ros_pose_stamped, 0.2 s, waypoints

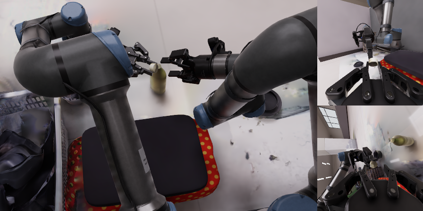R 547 -35 297, 45 79 -43, -21 -37 -90, 60. L 570 14 271, -54 -84 -10, -83 55 -10, 31. Camera -125 100 1213, 50 -8 -86, -16 -99 0
right_pose: {position: {x: 0.5474, y: -0.0347, z: 0.2966}, orientation: {x: -0.816, y: 0.216, z: -0.136, w: 0.518}}
right_gripper: {position: 0.0596}
left_pose: {position: {x: 0.5697, y: 0.0138, z: 0.2705}, orientation: {x: 0.322, y: -0.666, z: 0.351, w: 0.574}}
left_gripper: {position: 0.0307}

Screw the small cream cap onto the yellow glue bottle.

right_pose: {position: {x: 0.5494, y: -0.0320, z: 0.2946}, orientation: {x: -0.816, y: 0.215, z: -0.136, w: 0.519}}
right_gripper: {position: 0.0598}
left_pose: {position: {x: 0.5726, y: 0.0131, z: 0.2706}, orientation: {x: 0.338, y: -0.656, z: 0.346, w: 0.580}}
left_gripper: {position: 0.0001}
